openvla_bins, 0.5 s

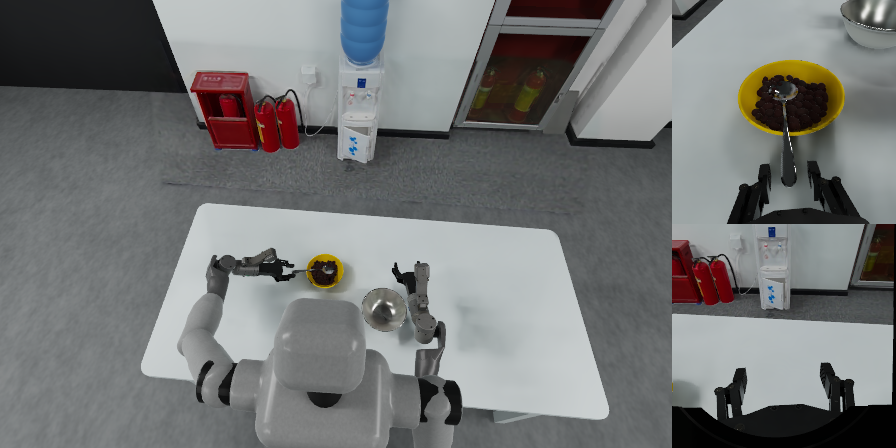R 247 143 1258, -5 -65 76, 100 -5 2, 72. L -173 183 1418, 88 12 47, 17 82 -54, 36. Camera 1349, 1 -55 -83

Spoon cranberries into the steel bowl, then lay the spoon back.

128 128 128 128 128 128 255 136 130 135 129 127 127 105
